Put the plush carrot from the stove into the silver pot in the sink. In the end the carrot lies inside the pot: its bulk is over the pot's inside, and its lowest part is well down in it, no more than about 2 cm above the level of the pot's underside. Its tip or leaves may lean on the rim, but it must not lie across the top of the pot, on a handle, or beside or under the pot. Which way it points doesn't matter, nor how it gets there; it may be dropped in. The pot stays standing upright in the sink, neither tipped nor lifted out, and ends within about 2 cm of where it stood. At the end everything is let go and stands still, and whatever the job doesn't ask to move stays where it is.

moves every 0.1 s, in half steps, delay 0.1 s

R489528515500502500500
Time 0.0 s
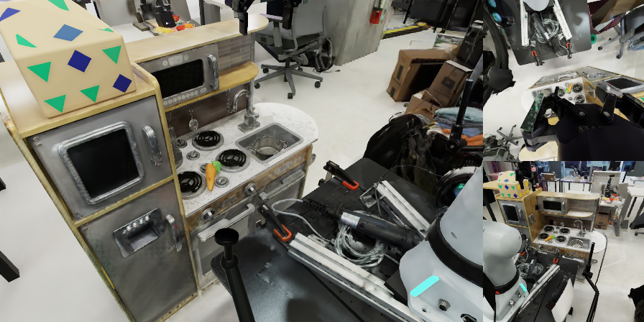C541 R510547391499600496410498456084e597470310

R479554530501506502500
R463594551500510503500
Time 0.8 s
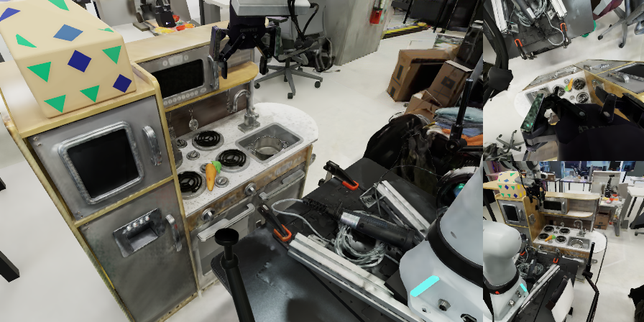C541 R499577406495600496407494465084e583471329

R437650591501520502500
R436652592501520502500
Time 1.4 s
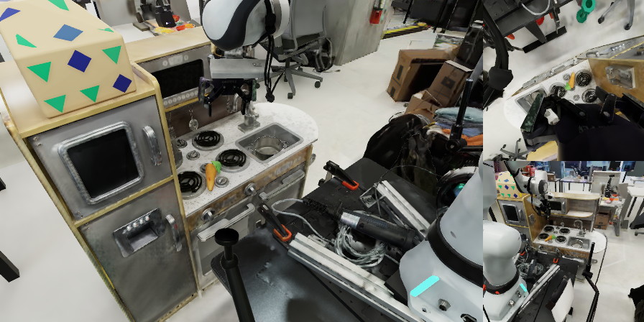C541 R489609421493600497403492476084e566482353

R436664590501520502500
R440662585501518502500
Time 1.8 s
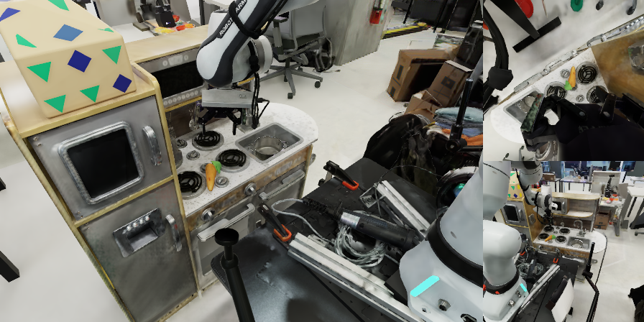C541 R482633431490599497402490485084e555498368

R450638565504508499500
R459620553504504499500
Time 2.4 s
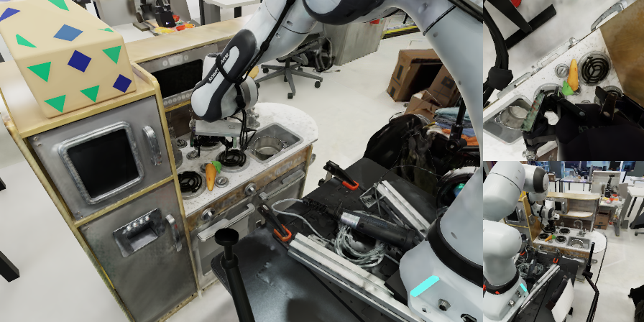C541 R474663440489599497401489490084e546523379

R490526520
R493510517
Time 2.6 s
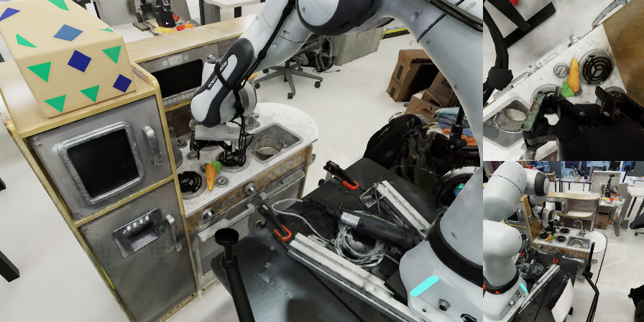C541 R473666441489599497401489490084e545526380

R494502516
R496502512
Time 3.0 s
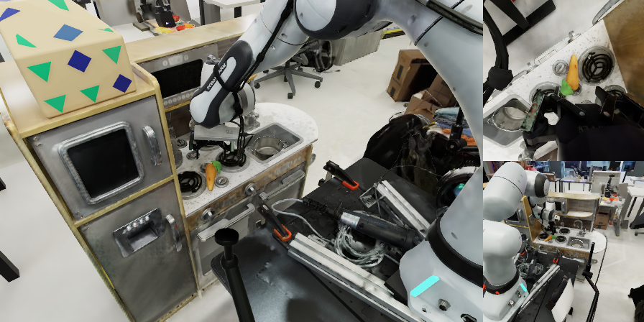C541 R472666443489599498401489489084e544528380

R501504502
hold
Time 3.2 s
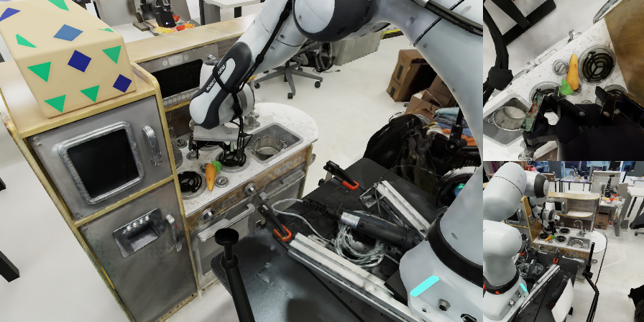C541 R472667443490599499401490489084e544529380

hold
hold
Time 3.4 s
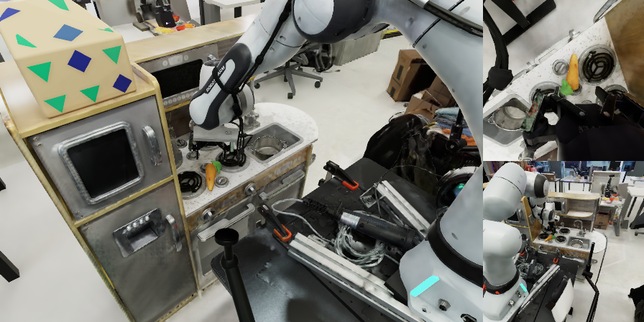C541 R472667443490599499401490490084e543529380

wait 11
R499520496
R497538492
R494550492
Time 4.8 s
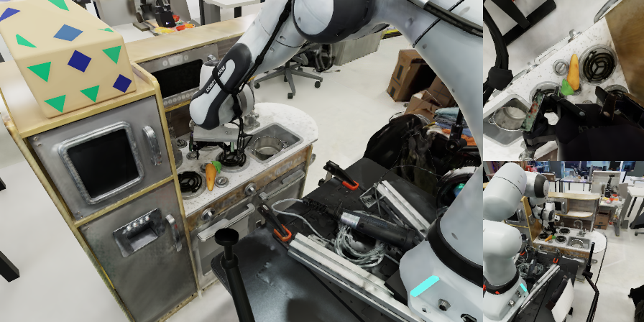C541 R473668443490600499401490490084e543529380

R492544496
R488542501
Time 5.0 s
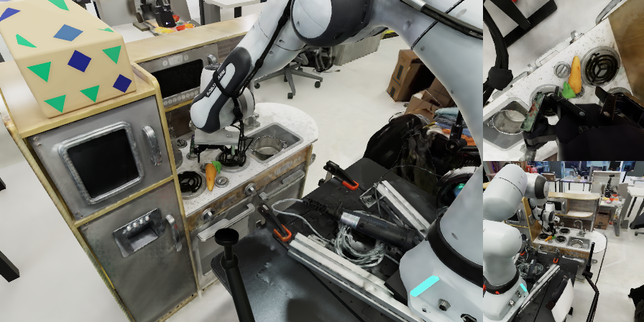C541 R473671442491600498401491490084e543531380

R485536506
R483534507
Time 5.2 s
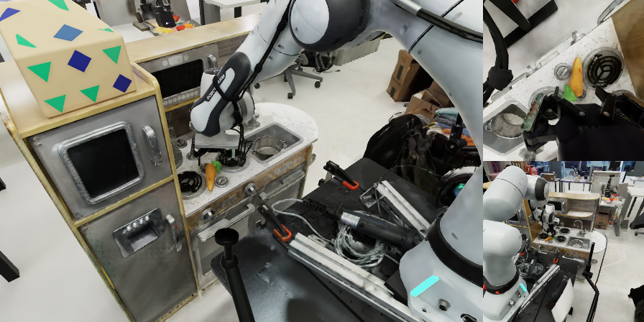C541 R474674441492600497401491490084e543533380

R483532507
R485530506
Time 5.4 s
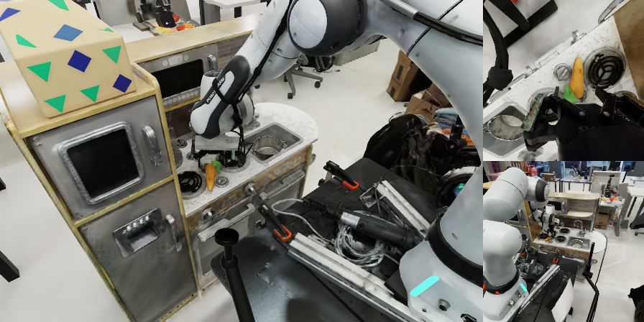C541 R473675441492600497401491490084e542535380

R485530506505498504500
R485528506505498504500
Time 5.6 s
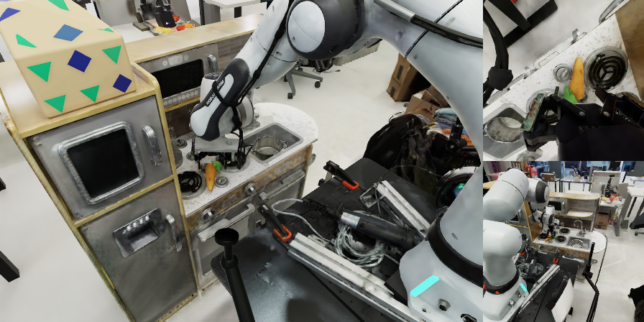C541 R473677441492600497401491490084e542536381

R484526509505498504500
R484520509505500504460
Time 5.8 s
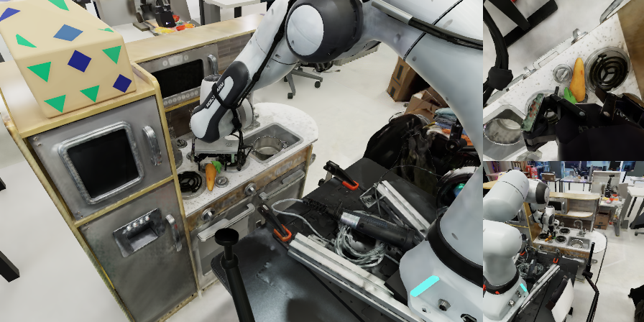C541 R473678441492600497401492489084e542537381

R486516508505500504460
R487512509505500504460
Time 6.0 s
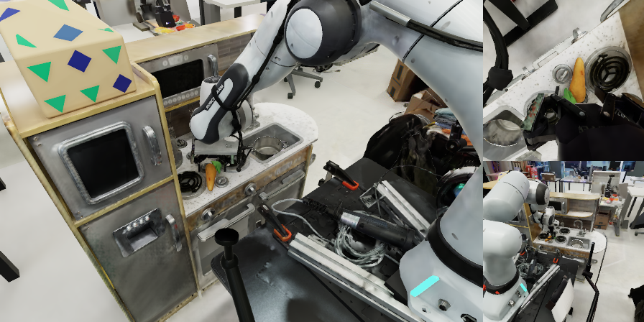C541 R473679441492600497401492489078e542538381

R489510508505500504460
R489508508505500504460
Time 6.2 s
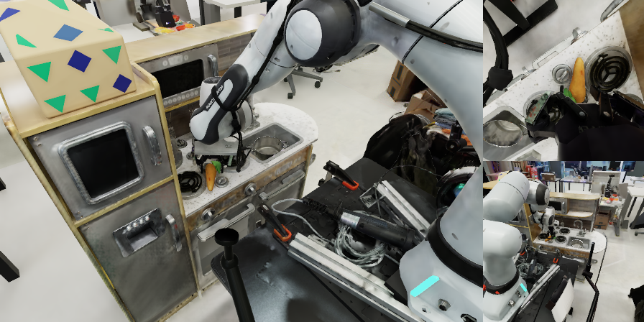C541 R473680441492600497401491489060e541539381

R490508507505500504460
R492508506505500504460
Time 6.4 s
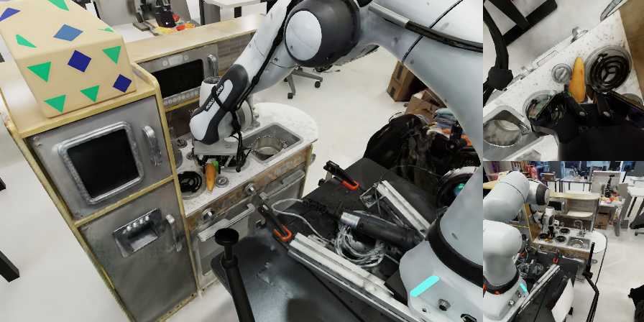C541 R472680441491600497401491489042e541539381

R495506503502500503463
R497504502501500502472
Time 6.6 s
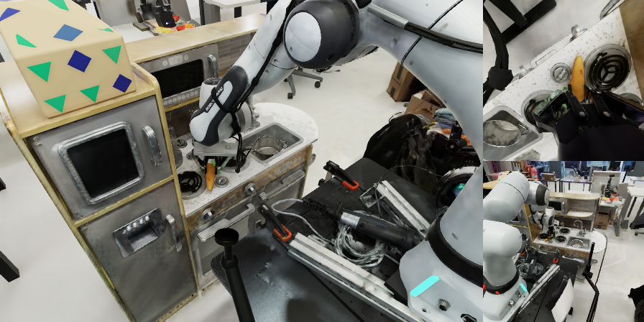C541 R472680442490600498401490489029e541539381

R498502501500500500472
R498502501500500500472
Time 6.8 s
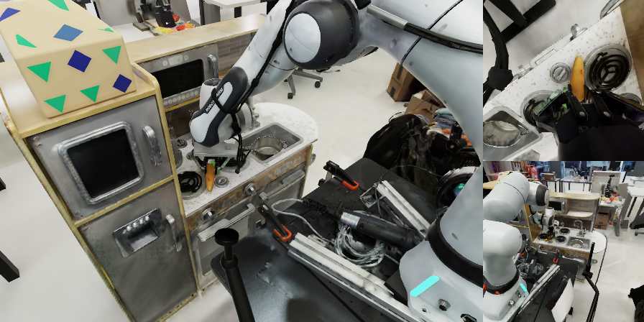C541 R471681442490599499401490489029e541540381

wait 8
R503474505
R509448509
R532416531502500499490
R555390549503500498490
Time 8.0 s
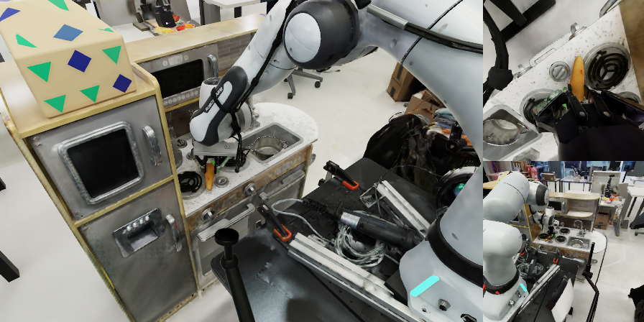C541 R471679443490599500401490489028e541539381

R592388570505500497490
R622396578505498494490
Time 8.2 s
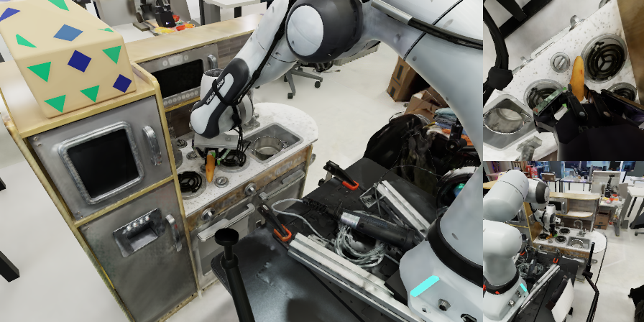C541 R472673449489599503401489490028e543536381

R642420583507496493490
R650442582507496490490
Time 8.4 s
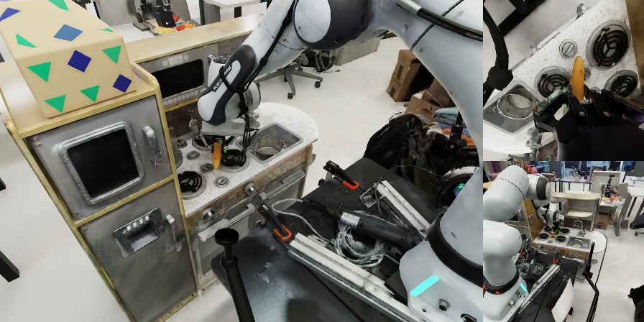C541 R477667456489599506401490491028e545532382

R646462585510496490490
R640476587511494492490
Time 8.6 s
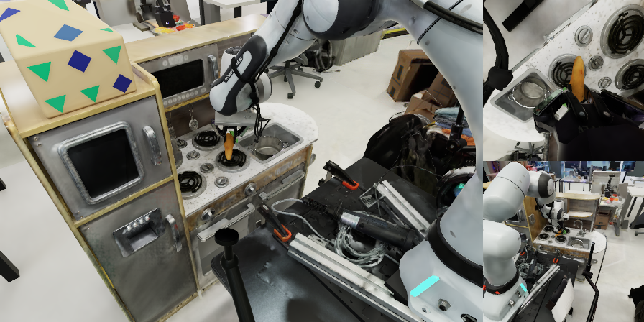C541 R490663467492599510401493492027e550528384

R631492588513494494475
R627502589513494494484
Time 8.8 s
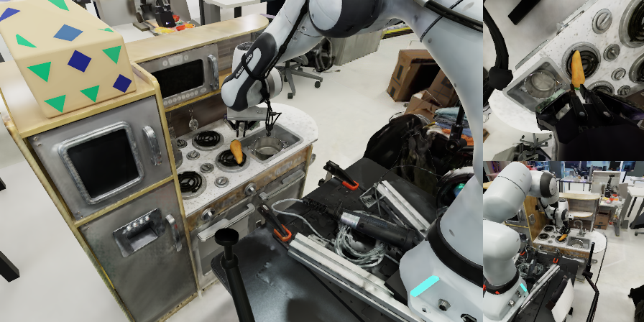C541 R498662473494599513400495492017e552528386

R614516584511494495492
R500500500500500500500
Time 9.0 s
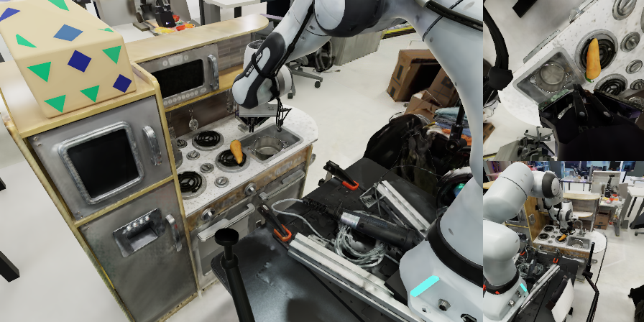C541 R508661481496598517400497492003e555528388

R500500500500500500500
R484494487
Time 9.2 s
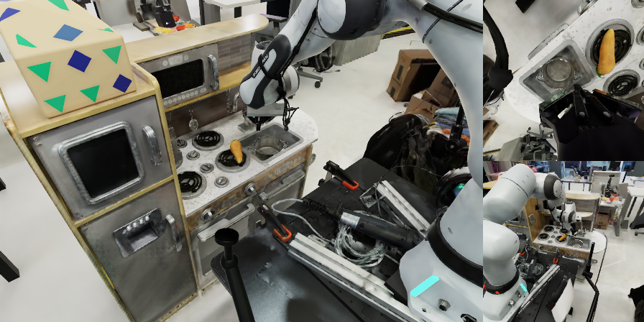C541 R514663485497598519400499492000e557530389

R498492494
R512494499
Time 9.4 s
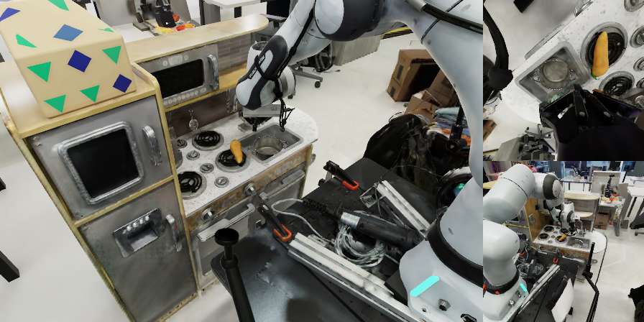C541 R511662484497598520400498491000e556530389

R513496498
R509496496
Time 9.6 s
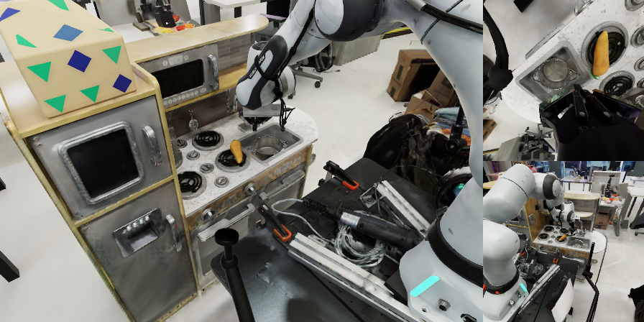C541 R512662485497598520400499491000e556530389

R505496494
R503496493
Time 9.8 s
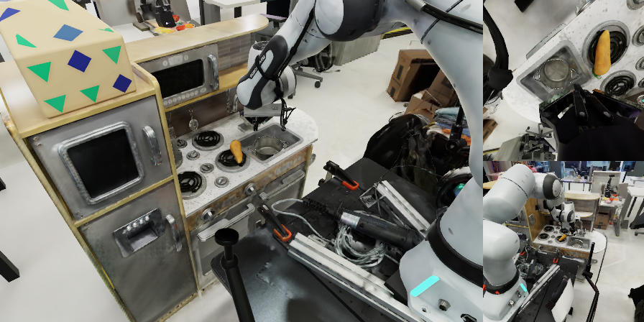C541 R512662485497598520400499491000e556530389

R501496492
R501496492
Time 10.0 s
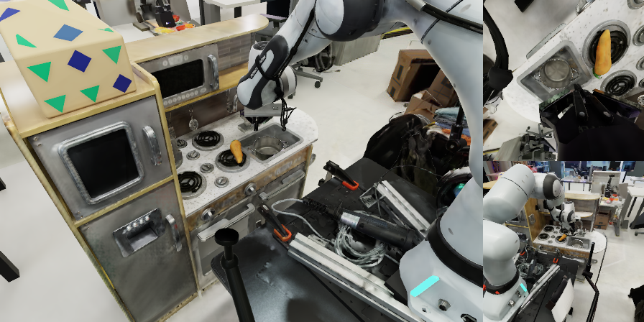C541 R513662485497598520400499491000e556530389

R499496491
R499496491
R500494493
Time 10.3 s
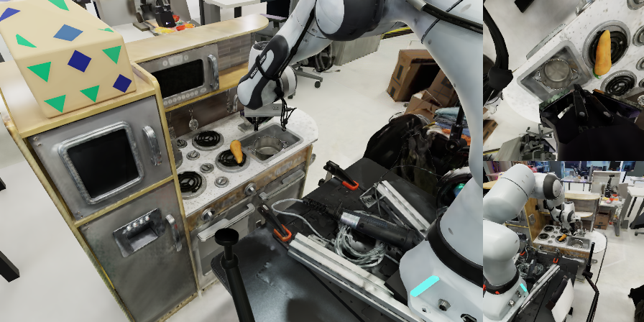C541 R513662485497598520400499492000e556530389

R501496494
R502496496
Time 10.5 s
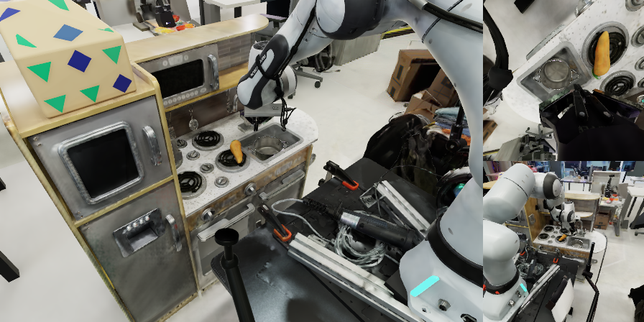C541 R512662485497598519400498492000e557529389

hold
hold
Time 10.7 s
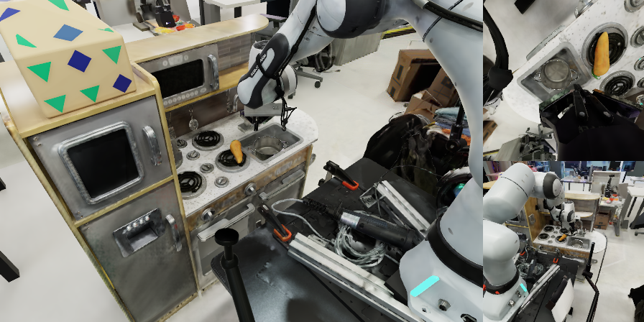C541 R513662484497598519400498492000e557529389

hold
hold
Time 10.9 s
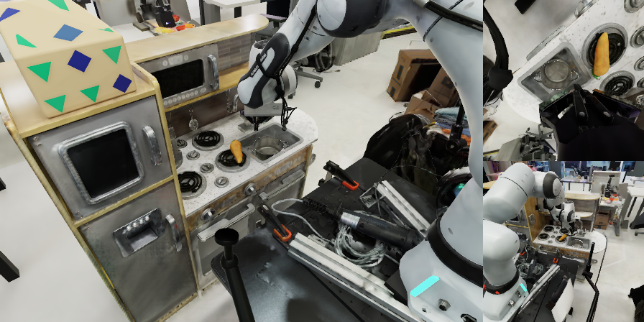C541 R513661484497598519400498492000e557529389

hold
R478494483493496500540
R457488464488492501540
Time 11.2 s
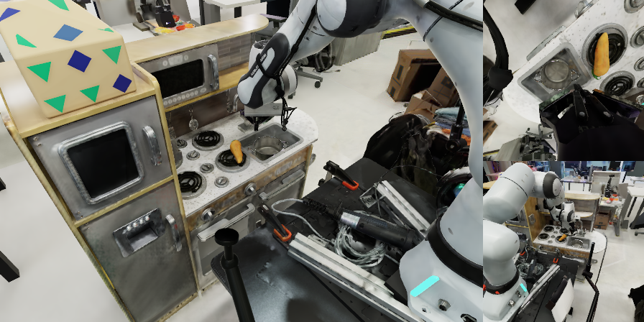C541 R513662484497598519400498492002e557529388

R437482449484488502540
R427478442481484501540
